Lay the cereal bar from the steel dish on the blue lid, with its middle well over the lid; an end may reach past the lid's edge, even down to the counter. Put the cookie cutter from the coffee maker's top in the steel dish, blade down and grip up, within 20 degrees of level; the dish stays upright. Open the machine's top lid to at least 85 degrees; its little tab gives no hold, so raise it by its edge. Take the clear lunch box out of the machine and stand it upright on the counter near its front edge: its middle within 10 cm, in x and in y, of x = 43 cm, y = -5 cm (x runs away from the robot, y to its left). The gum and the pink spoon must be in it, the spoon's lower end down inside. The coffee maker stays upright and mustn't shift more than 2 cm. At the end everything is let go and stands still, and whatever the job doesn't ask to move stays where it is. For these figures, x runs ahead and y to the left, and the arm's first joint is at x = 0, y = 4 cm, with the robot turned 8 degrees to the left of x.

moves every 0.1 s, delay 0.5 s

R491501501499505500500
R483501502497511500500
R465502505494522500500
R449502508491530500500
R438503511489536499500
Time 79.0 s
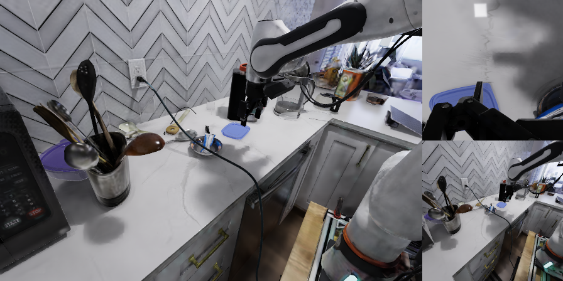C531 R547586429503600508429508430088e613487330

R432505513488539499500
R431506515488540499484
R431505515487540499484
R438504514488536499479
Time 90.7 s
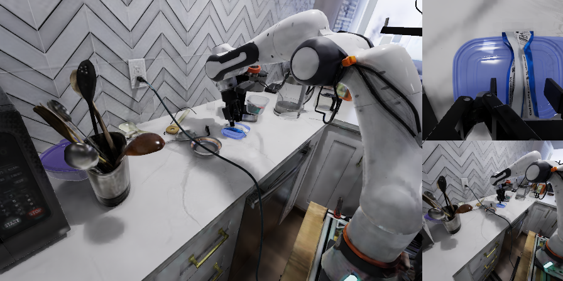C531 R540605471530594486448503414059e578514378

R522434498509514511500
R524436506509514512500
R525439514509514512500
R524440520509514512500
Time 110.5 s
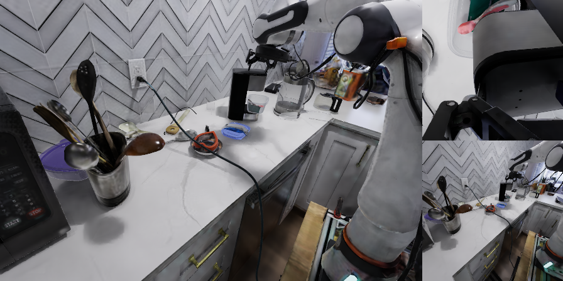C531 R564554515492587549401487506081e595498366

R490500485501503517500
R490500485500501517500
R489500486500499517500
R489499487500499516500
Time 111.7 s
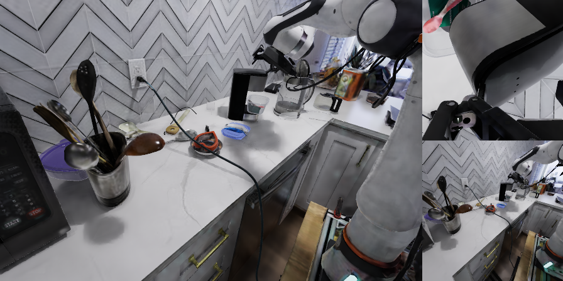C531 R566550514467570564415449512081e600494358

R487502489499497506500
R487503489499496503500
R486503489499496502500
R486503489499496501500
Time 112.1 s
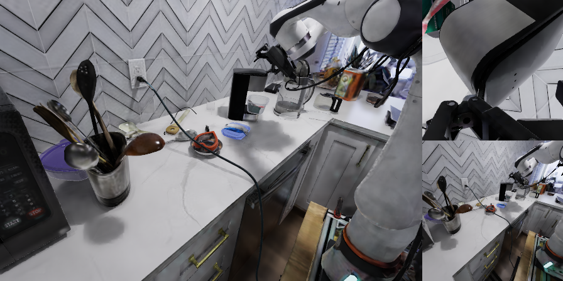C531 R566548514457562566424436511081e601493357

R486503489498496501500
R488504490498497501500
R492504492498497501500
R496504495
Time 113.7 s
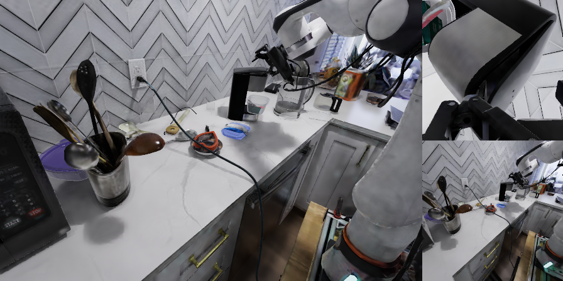C531 R562549511450559564429430510081e602493356

R507500499
R506500499
R505497499
R505493499
R502487499
R499481498500500499500
R494473499499500498500
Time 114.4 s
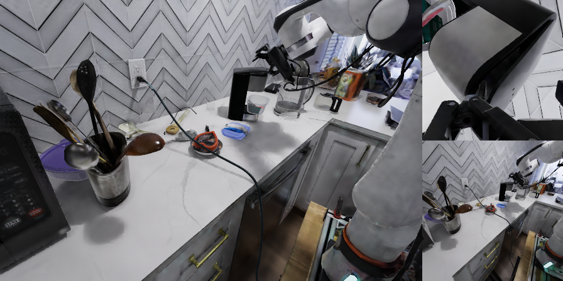C531 R563548511450559564429430509080e602493356

R491468500
R487462502499501498500
R483458503499501498500
R474453504499501497500
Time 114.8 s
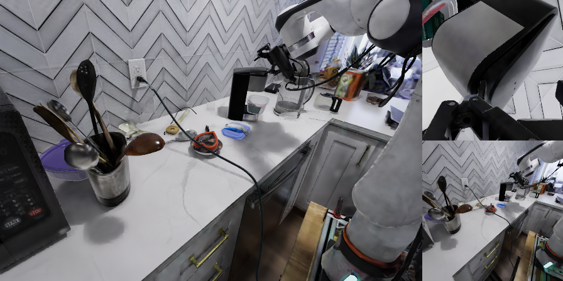C531 R565547511451559564429430509080e603492355

R467449506499501496500
R456449508498501494500
R448450509498502493500
R440457513498502493500
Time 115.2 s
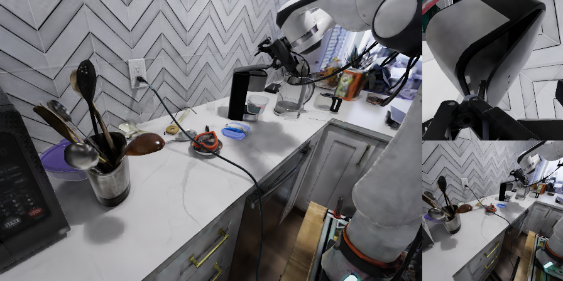C531 R565541511452560564427433509080e604492354

R436463517499502493500
R436474520499502494500
R437481522499503494500
R442488522500503496500
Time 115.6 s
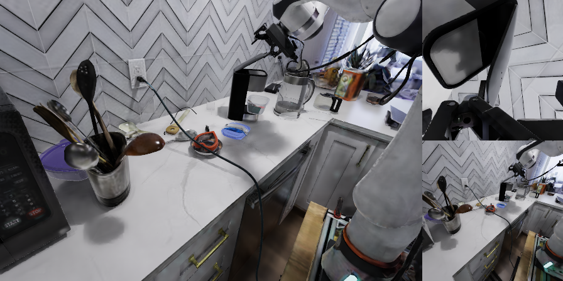C531 R558527510456564563422438509080e603492353

R446491522501503498500
R456494519501503499500
R464494516501503499500
R475494513501503499500
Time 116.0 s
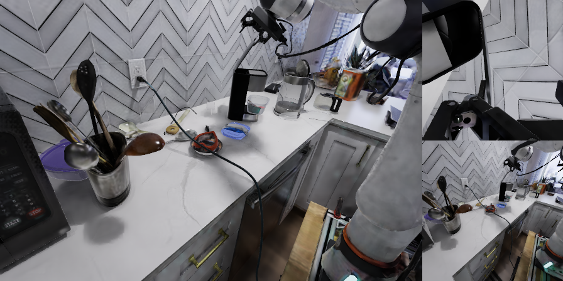C531 R543517510461569561417444509080e599494357

R482493510
R486494508
R488494507
R494490505
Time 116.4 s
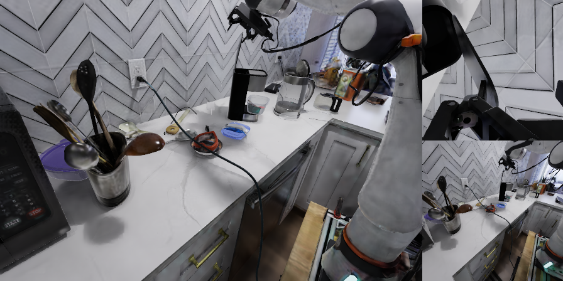C531 R531516513463570561416447510080e593497363

R500486504
R512478501
R523471498501501501500
R527468496
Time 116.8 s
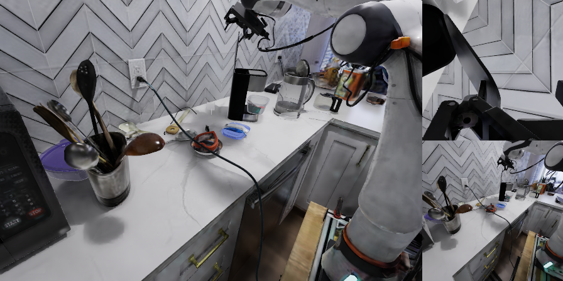C531 R528516515464570561416448510080e591499366

R527468494
R520473493500498502500
R513479493500498502500
R506487494500497502500
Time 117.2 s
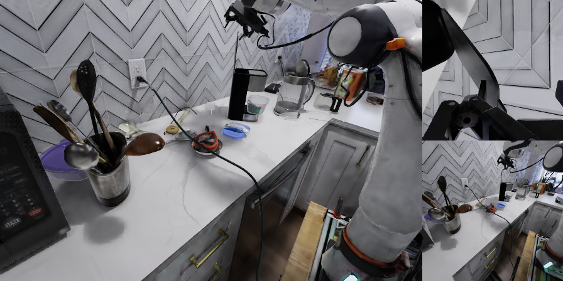C531 R529513516465570562416448512080e591500367

R502492495500497502500
R499495496500497501500
R499496496
R499495496
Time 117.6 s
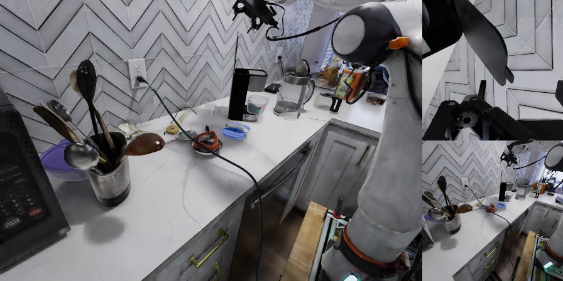C531 R537505516466570563416447514080e593499366

R499495496
R500495496
R500497497
R500498497
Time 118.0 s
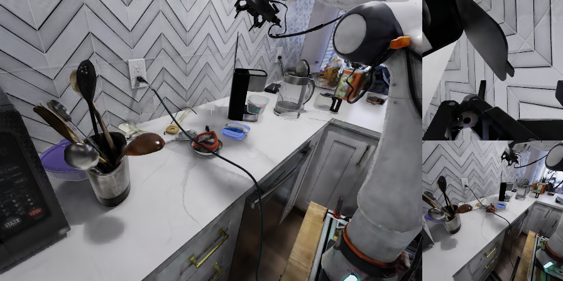C531 R538504516466570563416447514080e593499366

hold
hold
hold
hold
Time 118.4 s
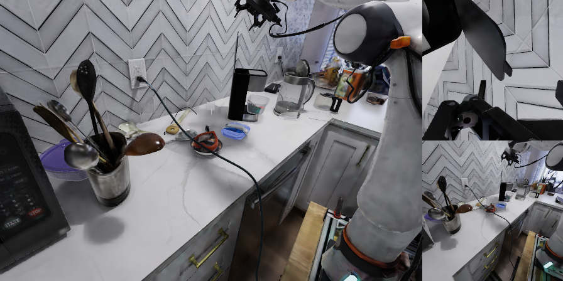C531 R538503515465569563416447512080e594499366

hold
hold
hold
hold
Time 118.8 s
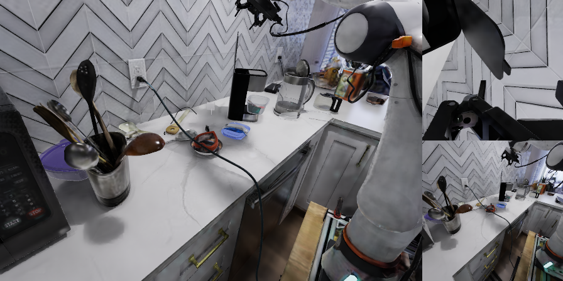C531 R538502515464569562416446511080e594499366

hold
hold
hold
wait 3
R508504499500500501495
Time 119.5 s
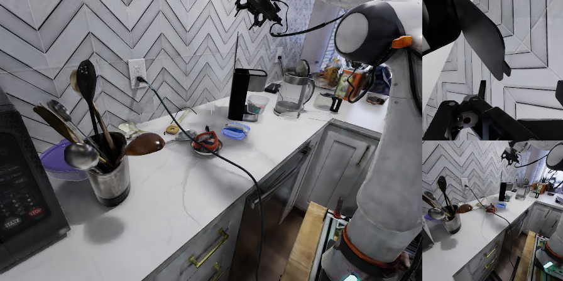C531 R538503515464570562416446511080e594498366

R515508498499500502495
R532517496496499503487
R545523494495499504490
R558530492493498505481
R565535489492498506488
R566541486491497506477
R564545485490497506486
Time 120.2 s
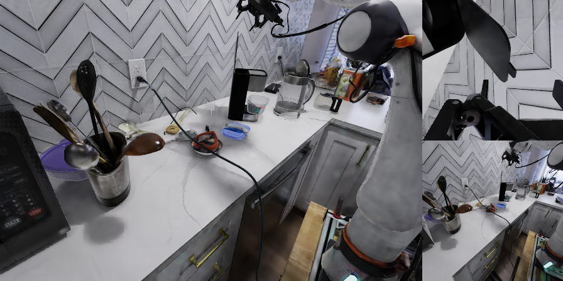C531 R540504514463570561417446512074e595498365

R559551485490497506479
R554555487490497507488
R547560489490497507495
R542564491490497506500
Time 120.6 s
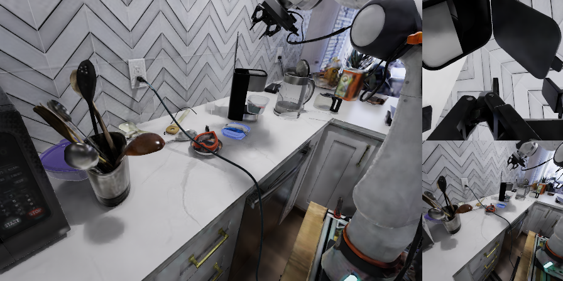C531 R557513513459572555420443515054e601495362

R536567493490498506500
R531570497490498506500
R528573501490498506500
R527575503491498505500
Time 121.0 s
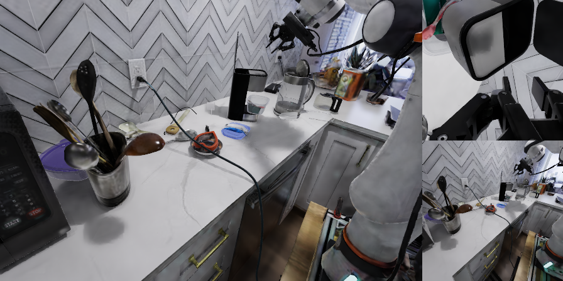C531 R575529510452575546423439519032e606494360

R525573505491498505500
R522569506492499505500
R512558510494499503500
R503548513496500502500
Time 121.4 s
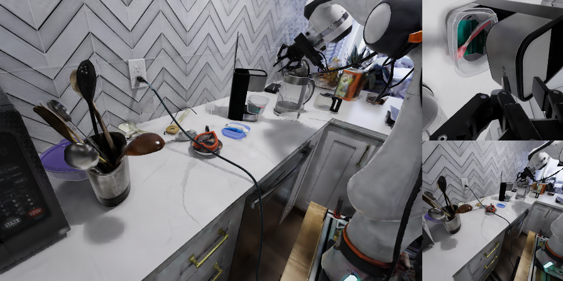C531 R586549505446576536427436524032e608495362

R496533514
R493522514
R496511514
R500505514
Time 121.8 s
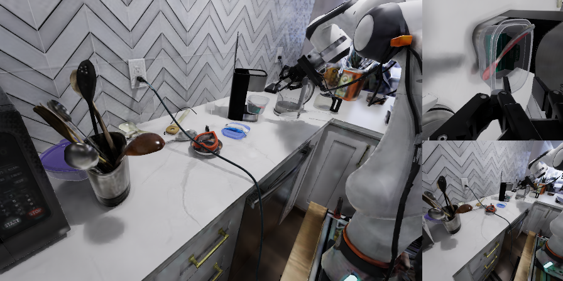C531 R592571504441575528430434529032e609498369

R502502514
R504502514
R504502514
R504502514
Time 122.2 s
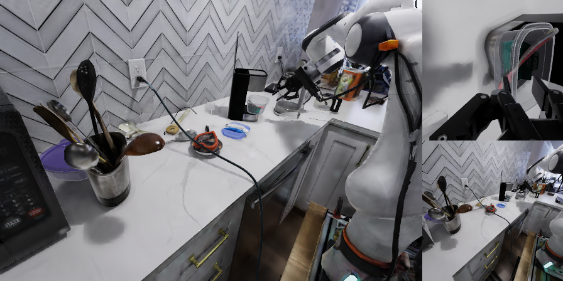C531 R590582504438575524431434530032e608501374

R503502513
R502502510
R501502507
R501501503
hold
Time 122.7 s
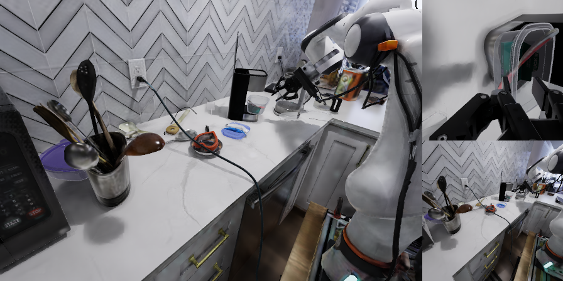C531 R590582504438575524431434530032e608501374

hold
R500499498
R500499498
R500499498
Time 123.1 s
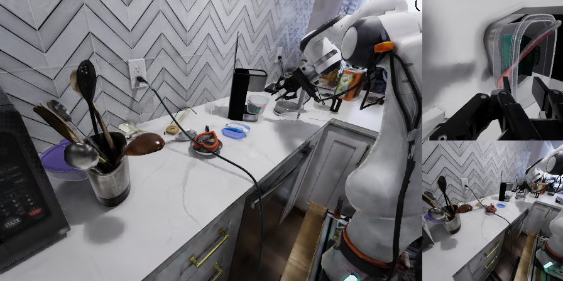C531 R590583507439575526431434530032e608503376

R500499498
R499499498
R499499498
R499499498
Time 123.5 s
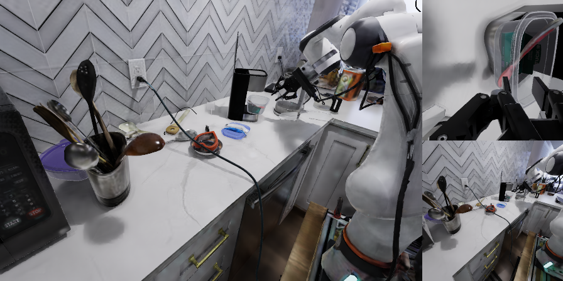C531 R591583508440576526431434530032e608503376

R499499498
R495505501499498500500
R490510503500496500500
R485516506500495500500
R482521509500494500500
R482524511500495500500
R483524512501496500500
R487520511501497500500
R490516511502497500500
R494510510503498500468
R496507509503498499468
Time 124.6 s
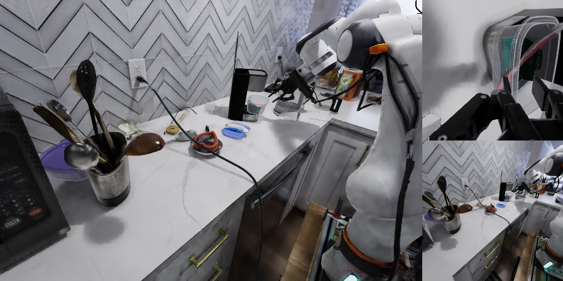C531 R588585508439576524430435529032e607504378

R498504508503498499471
R499503507503498499481
R499503507503498499490
R500503506503498499494
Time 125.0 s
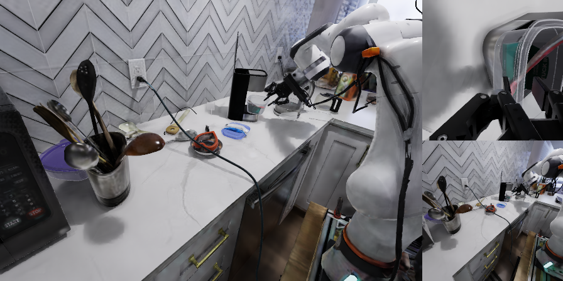C531 R583592510438576522430435529031e605507381

R500503506502498499494
R500503505502499500494
R505498504500499498494
R509493502499500496494
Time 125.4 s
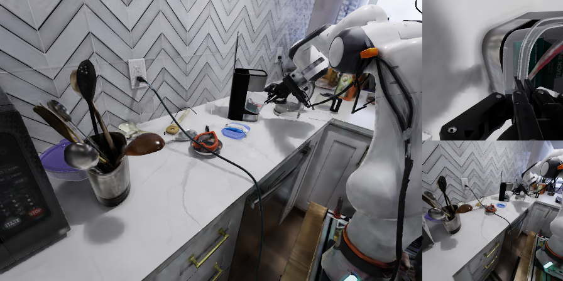C531 R582592510438576522430435529006e605508382

R518490499497500493494
R524487497496500490494
R524487495495501491494
R521489492494501492494
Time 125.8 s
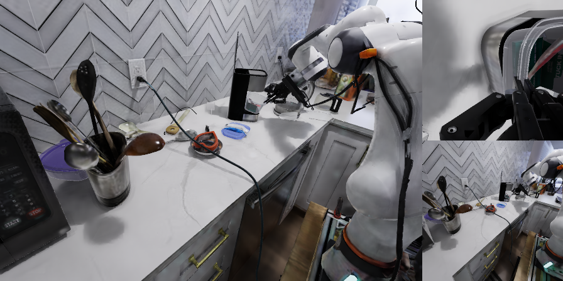C531 R582592511439576522429435527006e605508382

R514492491494501495494
R509494490495501497494
R505496491495501499494
R504497491496501499494
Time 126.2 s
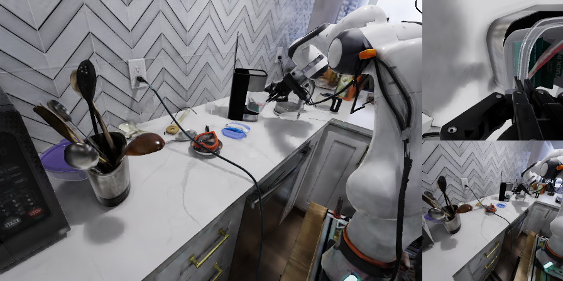C531 R586591513444580522425439526006e605508383

R504497491496501499494
R504497491496501499494
R502496492496501499494
R501496494
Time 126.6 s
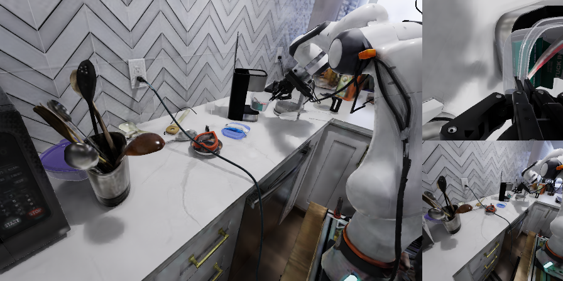C531 R589589513447582522422443526006e605508383

R499496496
R498497497
R499498498
R500500498
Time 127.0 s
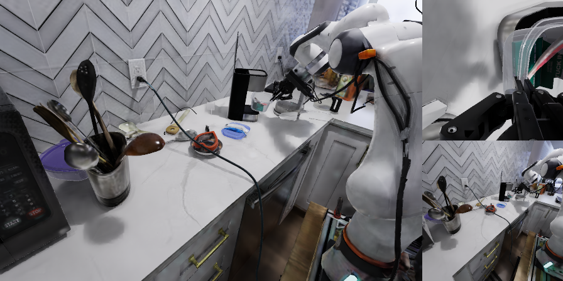C531 R590589512448583520422444528006e605508383

hold
R501501498
R500501498
R500501498
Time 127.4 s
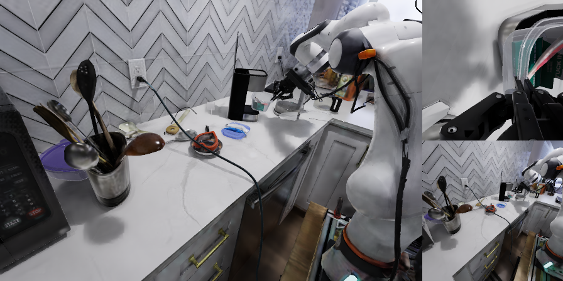C531 R590588511449584519422445530006e605508382

R500501498
hold
hold
hold
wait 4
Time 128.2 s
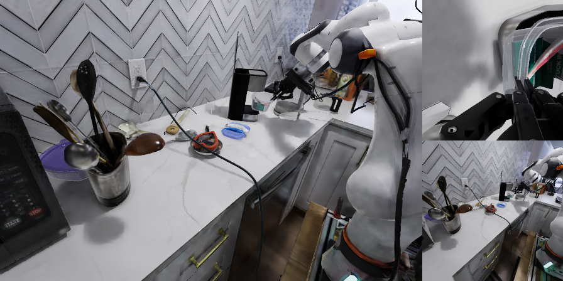C531 R590588511449584518422446530006e605508382

hold
R498500493
R496500485
R493499468501498500494
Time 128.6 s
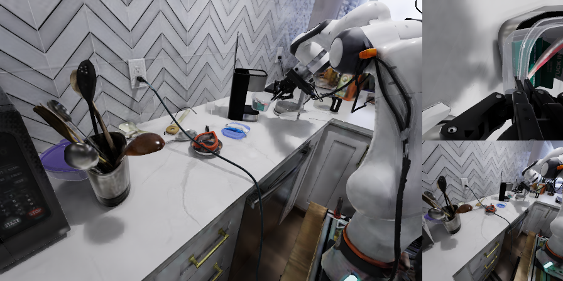C531 R590588510449584518422445530006e605507382

R491498454501498499494
R489497443
R488497436501498499494
R487497432501498499494
R487497431
R486498431501498499494
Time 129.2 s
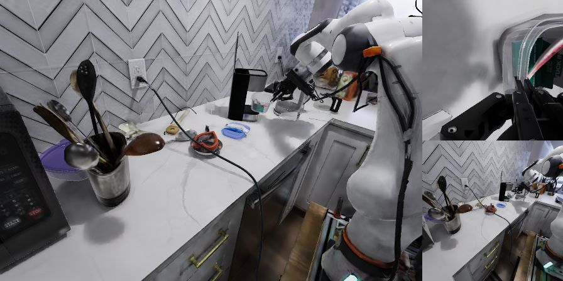C531 R589589506448584517422446530006e605505378

R485498432
R484498433501499498494
R483497435
R481497437501500499494
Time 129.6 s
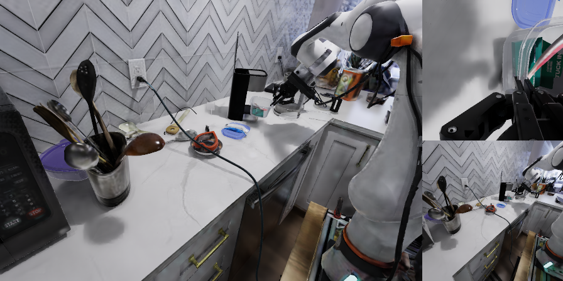C531 R584588489449585515420447529006e606497365

R481496438501501499494
R480497439501501499494
R480497440501501499494
R480497441501501499494
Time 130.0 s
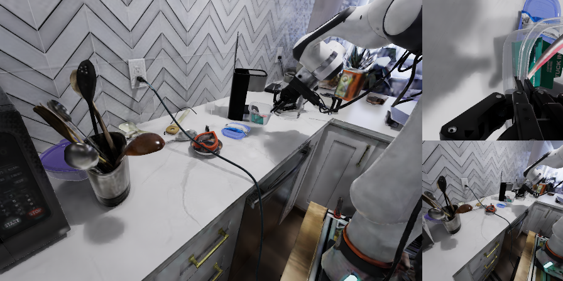C531 R580589469449585512419448526006e609490349

R480496442
R480496443501502499494
R480496443501502498494
R482502450
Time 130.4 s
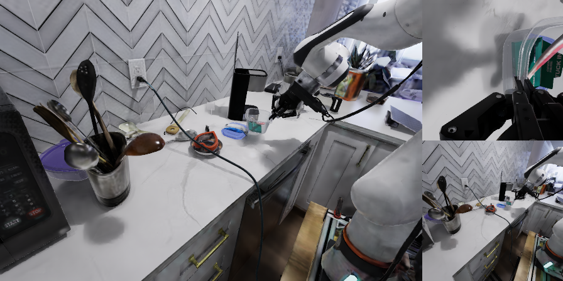C531 R573590450450586510417449524006e613488334

R484508457502502499494
R490517472502502500494
R494524485502503500494
R496522497502504501494
